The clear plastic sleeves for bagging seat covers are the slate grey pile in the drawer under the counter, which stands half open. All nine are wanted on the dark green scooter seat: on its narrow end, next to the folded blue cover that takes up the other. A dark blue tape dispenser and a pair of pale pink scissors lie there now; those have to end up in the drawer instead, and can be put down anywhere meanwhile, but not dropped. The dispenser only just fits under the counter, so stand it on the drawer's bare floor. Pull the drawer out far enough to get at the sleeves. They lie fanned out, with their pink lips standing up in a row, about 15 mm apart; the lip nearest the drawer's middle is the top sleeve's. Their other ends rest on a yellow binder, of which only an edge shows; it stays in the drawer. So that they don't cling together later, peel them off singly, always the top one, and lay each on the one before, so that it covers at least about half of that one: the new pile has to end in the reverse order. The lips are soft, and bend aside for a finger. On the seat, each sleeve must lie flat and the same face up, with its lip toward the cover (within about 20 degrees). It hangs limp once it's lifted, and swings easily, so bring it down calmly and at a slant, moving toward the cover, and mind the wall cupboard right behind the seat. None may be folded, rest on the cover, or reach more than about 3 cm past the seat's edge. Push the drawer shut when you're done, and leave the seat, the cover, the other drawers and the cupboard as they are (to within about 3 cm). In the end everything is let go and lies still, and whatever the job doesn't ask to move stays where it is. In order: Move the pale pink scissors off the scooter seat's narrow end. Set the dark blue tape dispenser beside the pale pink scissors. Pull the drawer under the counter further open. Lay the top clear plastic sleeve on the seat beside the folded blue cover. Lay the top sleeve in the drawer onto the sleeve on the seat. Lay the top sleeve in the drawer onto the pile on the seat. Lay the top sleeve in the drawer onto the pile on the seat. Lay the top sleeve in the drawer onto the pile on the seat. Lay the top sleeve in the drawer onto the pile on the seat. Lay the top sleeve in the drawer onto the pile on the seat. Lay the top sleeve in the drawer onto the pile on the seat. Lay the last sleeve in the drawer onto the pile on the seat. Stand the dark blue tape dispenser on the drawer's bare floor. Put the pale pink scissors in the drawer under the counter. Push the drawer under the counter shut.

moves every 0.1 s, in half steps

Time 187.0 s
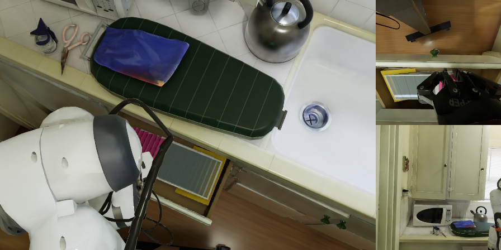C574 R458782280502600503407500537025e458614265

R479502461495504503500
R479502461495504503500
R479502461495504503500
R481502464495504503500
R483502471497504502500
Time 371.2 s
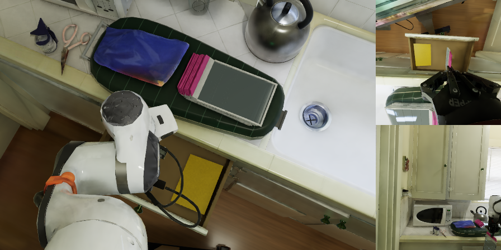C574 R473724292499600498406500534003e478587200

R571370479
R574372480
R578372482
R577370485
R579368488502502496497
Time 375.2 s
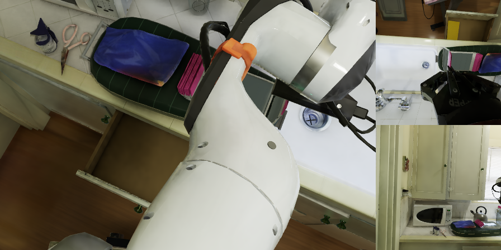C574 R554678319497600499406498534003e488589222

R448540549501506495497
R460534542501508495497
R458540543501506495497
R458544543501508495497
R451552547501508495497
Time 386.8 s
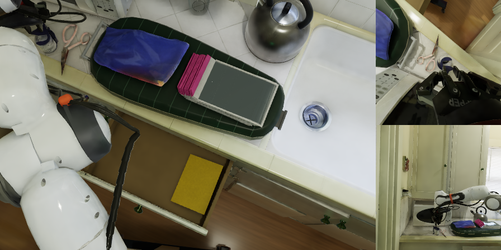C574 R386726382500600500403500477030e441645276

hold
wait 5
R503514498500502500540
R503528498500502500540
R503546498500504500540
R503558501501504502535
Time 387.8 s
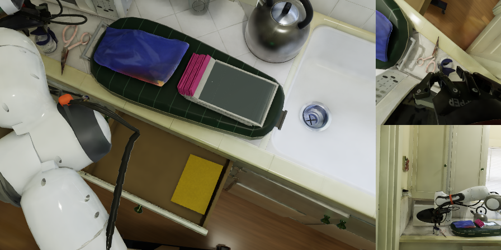C574 R386729381501600498403501478053e441646276

R500562504504506502527
R499558505504506502518
R499548505504506502509
R499530505
R499524505
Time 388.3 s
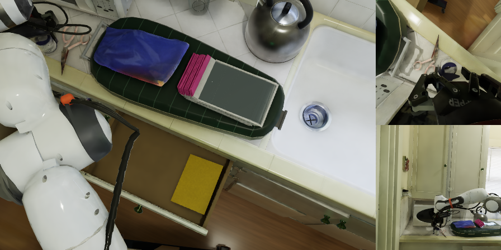C574 R387738381501600498402501479076e440649277

R499520505
R499522505
R499524505
R500526507
R498526508
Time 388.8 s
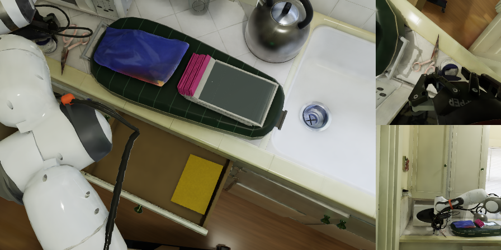C574 R387741381501600498402501479076e440650277

R498520508
R498512508504504502500
R498508508504504502500
R498504508504504502500
R496504509504504502500
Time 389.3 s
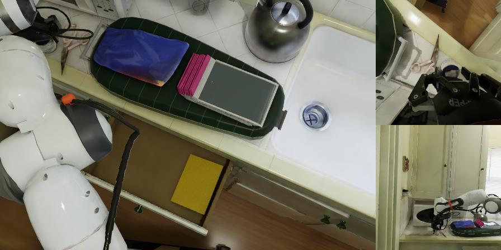C574 R387743381501600498402501480076e440650277

R498504508
R497504506
R499504503
R500504500
hold
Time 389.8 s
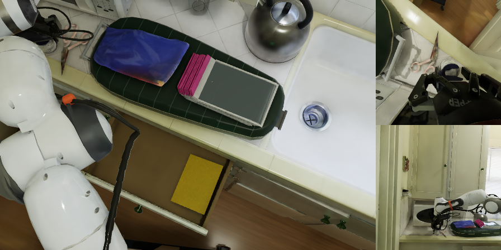C574 R387744382500600500402500481076e440651277

hold
hold
hold
R500498500500500500460
R500498500500500500460
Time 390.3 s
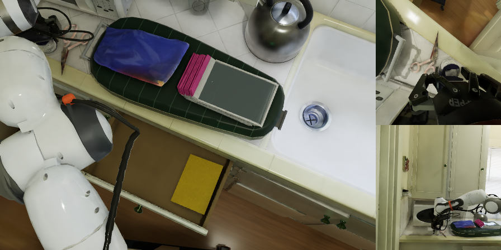C574 R387744382500600500402500481069e440651277

R500498500500500500460
R500498500500500500460
R500498500500500500460
R499498498500500500460
R499498498500500500460
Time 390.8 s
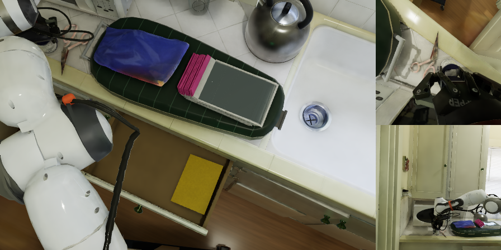C574 R387744382500600500402500481050e440650277

R499498498500500500460
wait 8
R500478496
R500460496
R501424481
R502396464
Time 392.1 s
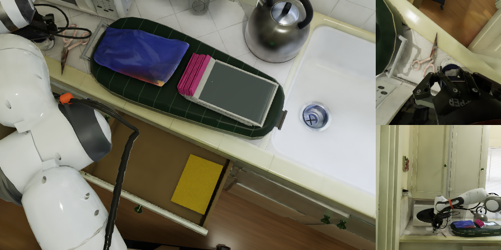C574 R386738382499600501402500481050e440646276

R513410435497506499490
R522436408496510498490
R531466391496514498490
R529488411496512498490
R531498407496512498490
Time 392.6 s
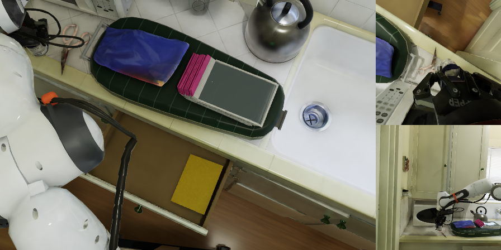C574 R388728370500600500401500488050e443627268

R530500406497512499490
R529502399500512500490
R521498418500510500490
R522494415500510500490
R522492411500510500490
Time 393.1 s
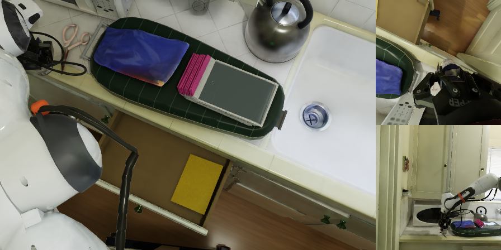C574 R392729355500600499400500496050e446614259

R522494403502512499490
R515492424503508501490
R519494422503510501490
R523494421503510501490
R528498414503512501490
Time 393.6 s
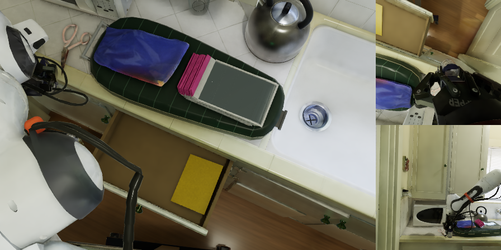C574 R397730340500600499400500504050e449605250

R521496432502508499490
R525498432502508499490
R531502435503510501490
R540506430504512500490
R531504447504508500490
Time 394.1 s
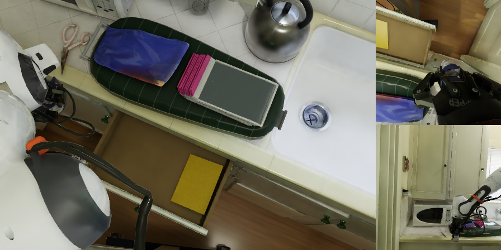C574 R404732326500600499401500513050e454599243

R538506450503508498490
R544510453503508498490
R555516451505510497490
R543510466505506497490
R546512468504506495490
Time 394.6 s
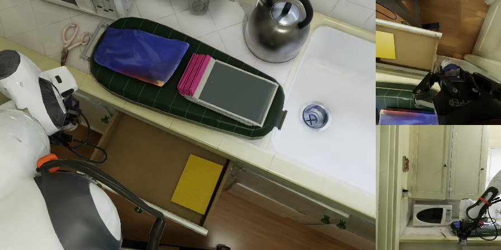C574 R415737316501600499402501521050e458595238

R551514472506508494490
R560520472506508494490
R545514483507504496490
R549516481505504497490
R553516480507506496490
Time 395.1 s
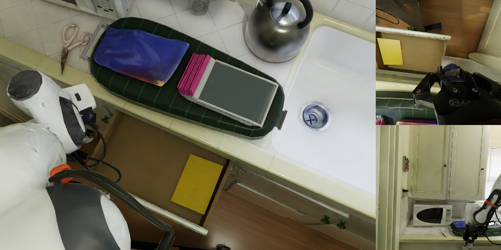C574 R426742308503600499404503529050e460594235

R563522477506508494490
R549514485505506497490
R548522488505506497490
R548530491507508496490
R555540486506512494490
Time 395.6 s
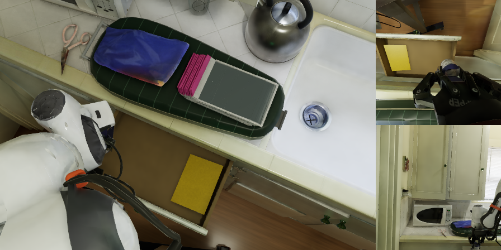C574 R437748302505600501407504537050e462593235

R540532493504508495490
R531548501
R523566507503498501490
R527584510
R519574512
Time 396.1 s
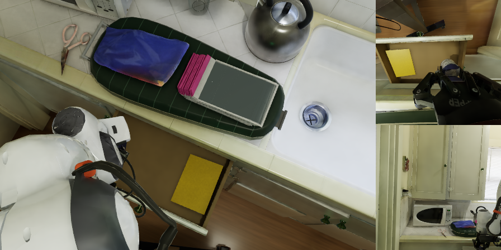C574 R446757297505600502410504543050e461596240

R507584517499492503490
R494590522498490504490
R486598524499490505490
R484586528498492504490
R483584531498492504490
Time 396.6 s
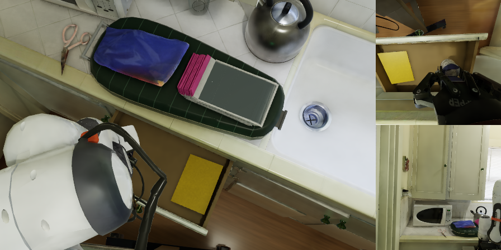C574 R448769295504600501410503543050e458603252

R480576533499492505490
R477570532499490505490
R479564531499490505490
R478556529499492505490
R478550529499492505490
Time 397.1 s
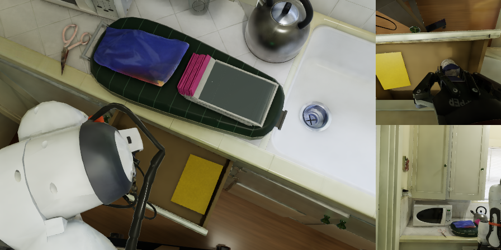C574 R449778295503600500410502543050e456611260

R477544528500492504490
R477540528500492504490
R476540526500490504490
R476540526499492505490
R477536525499492505490
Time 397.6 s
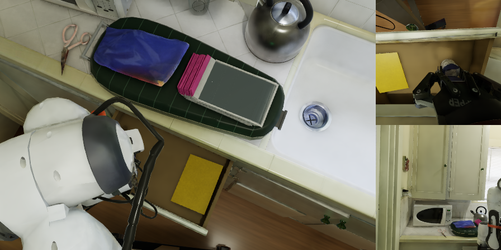C574 R449782296502600500410502543050e456614264

R477530525500492504490
R477524525500492504490
R477520525500492504490
R477518525500492504490
R476518523500492504490
